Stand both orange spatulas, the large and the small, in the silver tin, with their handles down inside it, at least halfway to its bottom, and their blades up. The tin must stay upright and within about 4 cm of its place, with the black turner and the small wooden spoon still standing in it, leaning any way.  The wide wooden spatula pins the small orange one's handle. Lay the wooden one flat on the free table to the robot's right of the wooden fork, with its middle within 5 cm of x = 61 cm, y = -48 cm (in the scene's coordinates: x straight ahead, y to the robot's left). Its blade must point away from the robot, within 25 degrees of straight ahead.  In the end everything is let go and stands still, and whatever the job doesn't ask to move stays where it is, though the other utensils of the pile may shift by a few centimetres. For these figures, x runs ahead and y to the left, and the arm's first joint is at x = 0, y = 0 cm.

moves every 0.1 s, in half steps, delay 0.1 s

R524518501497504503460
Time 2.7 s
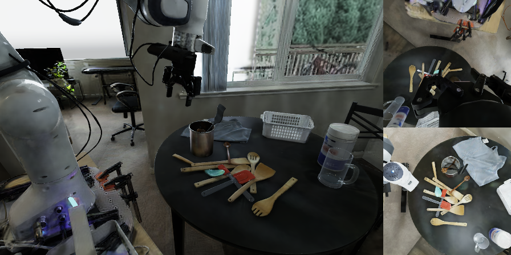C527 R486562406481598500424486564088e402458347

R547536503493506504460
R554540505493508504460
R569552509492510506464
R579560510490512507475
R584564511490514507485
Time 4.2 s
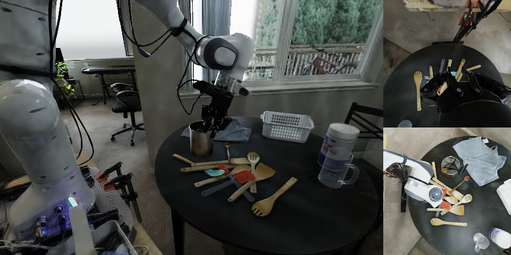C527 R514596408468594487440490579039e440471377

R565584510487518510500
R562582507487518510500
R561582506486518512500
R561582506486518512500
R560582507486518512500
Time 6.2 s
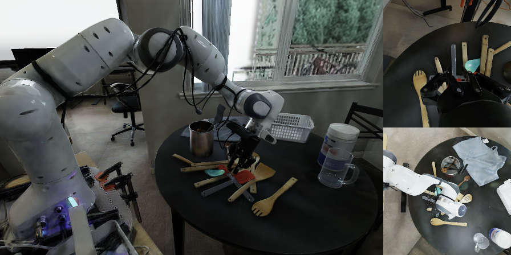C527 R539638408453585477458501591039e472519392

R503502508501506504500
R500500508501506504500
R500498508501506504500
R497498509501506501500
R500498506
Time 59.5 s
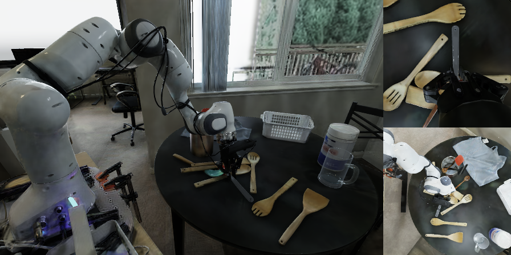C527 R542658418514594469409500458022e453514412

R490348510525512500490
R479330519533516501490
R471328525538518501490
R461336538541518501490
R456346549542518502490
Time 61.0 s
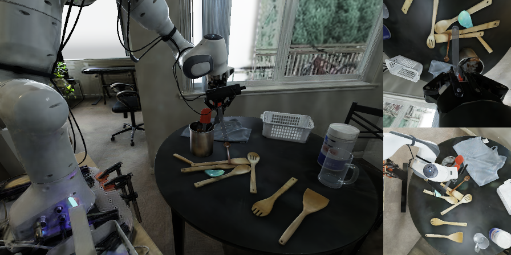C527 R530593461515594530401517498022e435473388

R484464540520516494490
R483462547521516493490
R479458560524518492490
R484466543518514493490
R481468546518514493490
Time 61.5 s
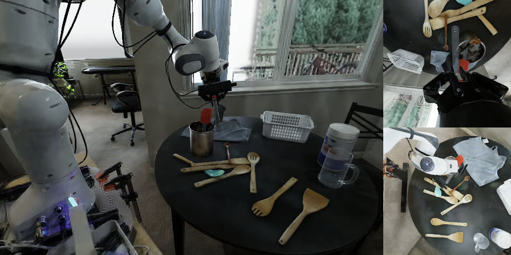C527 R525587473518589541402517508022e432472388

R481468551521516493490
R476466563524518492490
R482474544518514493490
R484478546518512493490e503500500
R487480546518512490490
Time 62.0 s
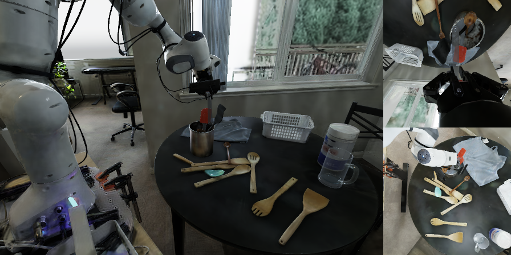C527 R519582486522583551403515518022e431472389

R491482547518514490490
R495486543515512490490
R505494527511510491490
R512500522508508491490
R517504517505508491490
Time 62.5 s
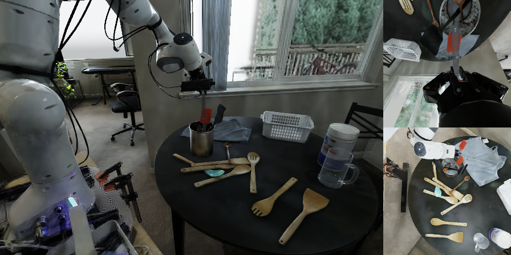C527 R512579495525577558404513525022e431473390

R519504515505508491490
R517506514505508491490
R516506512505508491490
R516506510503508491490
R517504508503508491490
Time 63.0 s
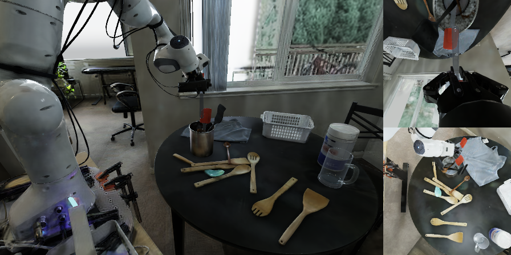C527 R510579500527574561405512528022e432474391

R517504508503506491490
R520504502503506491490
R525504497500506492490
R528506491497506492490
R528506491497506492490
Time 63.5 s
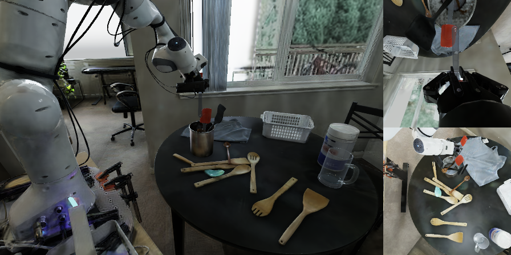C527 R509579502528572563405511529022e434475392

R525506491497504492490
R525504491497504492490
R520504491497504494490
R513504496
R506502497
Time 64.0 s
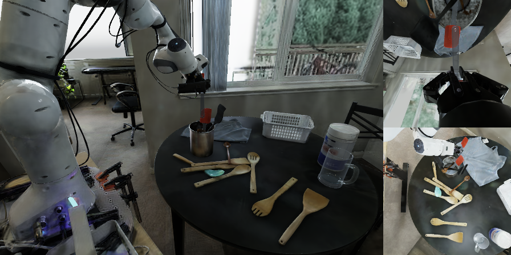C527 R512580501531572562406514531022e435476392

hold
hold
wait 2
R498524487
R500548477
R500548477
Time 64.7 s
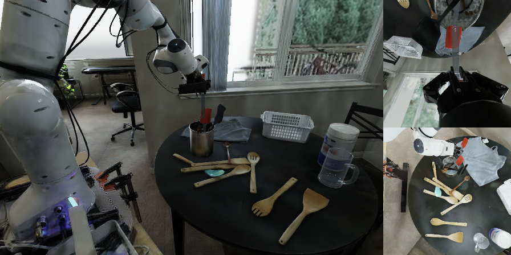C527 R512581500532572561406515531022e436477393

R507562473
R509568473
R505552486
R503556489
R501560487506496497490
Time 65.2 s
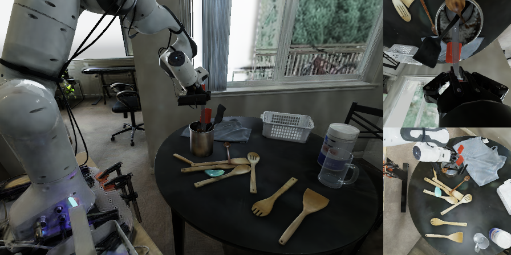C527 R512594493532574560406515532022e440480394

R500544492507498498490
R503552486
R502558480
R501544484
R498546479e482510524
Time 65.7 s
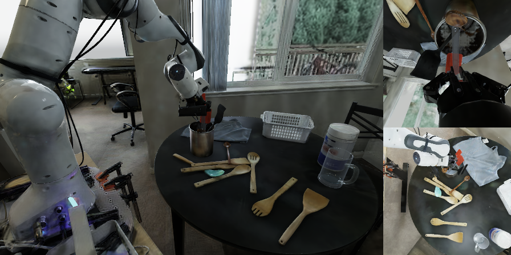C527 R512606489532573560406515531022e439483399

R497544480e478508526
R493540479
R490526487
R493520487
R497514489e476502516
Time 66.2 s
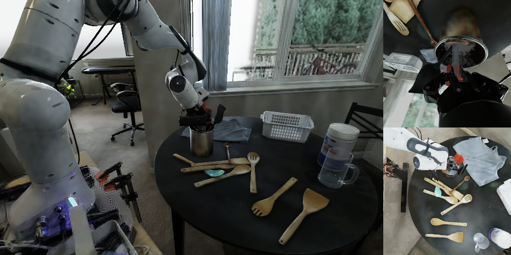C527 R512615485532574560406515531022e438486404

R497514489e475502517
R494510492
R491510495
R493506496506502503490
R497506494506502503490e479500513
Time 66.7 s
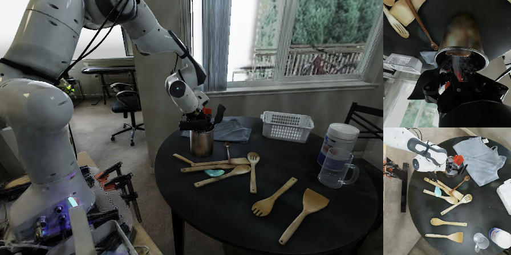C527 R512620483532574560406517530022e436488407

R498506493507502501490e475502515
R496504496507502501490
R491500497507502504490
R493494502507502504490
R496490501507502504516
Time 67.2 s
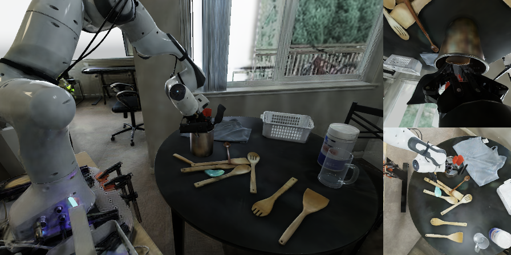C527 R512622482532574560406517529022e434489409

R497488500509502503516
R496488501509502503516
R496490499506502503508
R494490500
R494490500
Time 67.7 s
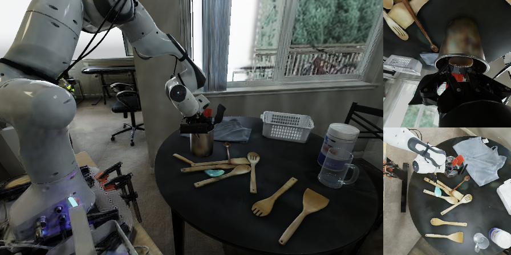C527 R513622482532573561406516530038e433489409

R494490500
R497490500
R499492499
R500496500
hold
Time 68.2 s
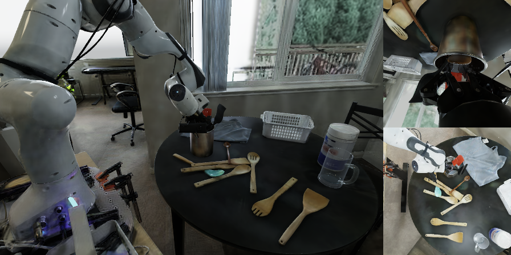C527 R512621482531572562406515531038e433488409

hold
hold
hold
hold
hold
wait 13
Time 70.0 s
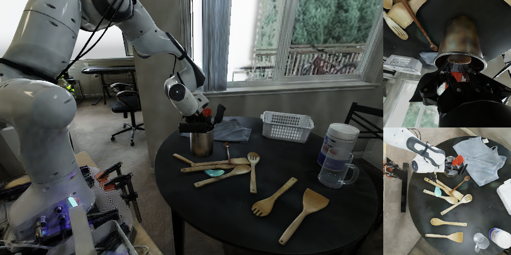C527 R512621482532572562406515531038e433488409

hold
hold
hold
R493478485
R484456465
R474428450490504507500
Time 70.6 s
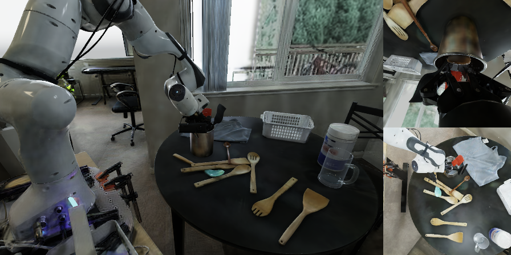C527 R512621481531572561406515531038e433487408

R466400434479508513500
R465392436473510519500
R468396453479510516500
R474410458482510513500
R474428458482510513500e455442440
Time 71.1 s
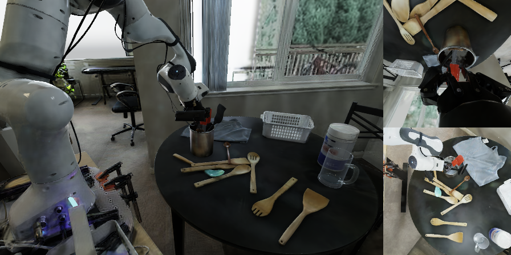C527 R509608475527581552406511531038e430478399

R477432458482510513500e448448444
R474436458480512512500
R468428464480512515500
R464436465483512514500
R465428464482512519500
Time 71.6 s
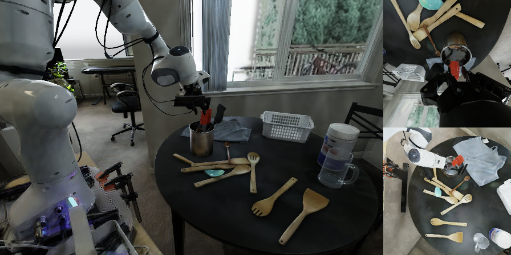C527 R508597470523589539406510533038e424471392

R470422462481512520500
R477438469486512514500
R481456479493510510500
R483478486497506506500
R484492490
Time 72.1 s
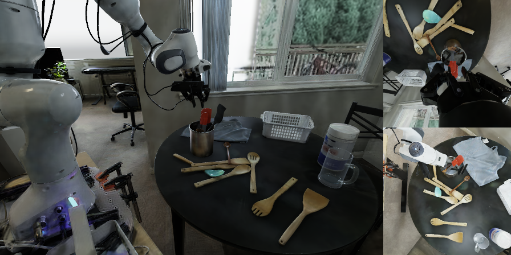C527 R505587466518594530407506536038e419466384

R486496492
R490494493
R491492495
R493490496
R494492497
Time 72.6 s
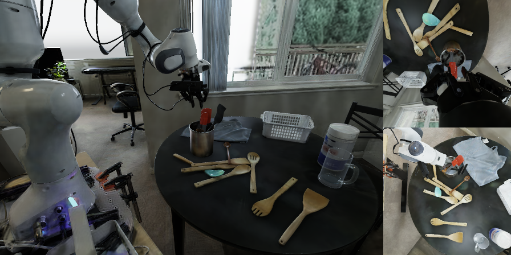C527 R504587466517594529407505538038e418466383

R499494499
hold
hold
hold
hold
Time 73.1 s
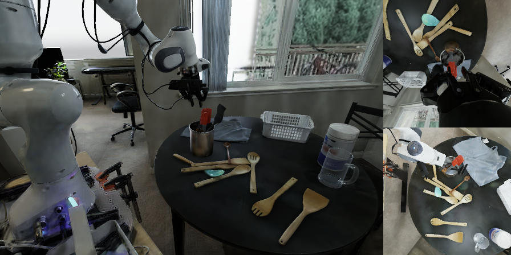C527 R504586465517594529408505538038e418465382

hold
hold
hold
hold
hold
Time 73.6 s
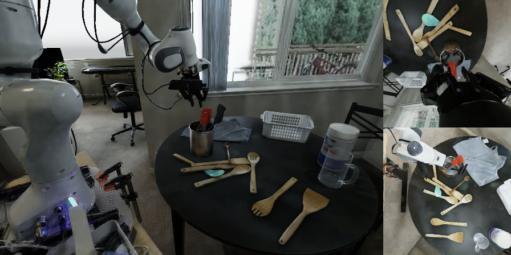C527 R504586465517594529408505538038e418465382

hold
hold
hold
hold
hold
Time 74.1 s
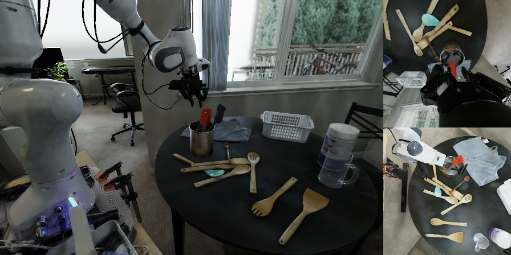C527 R504586465517594529408505538038e418465382

done
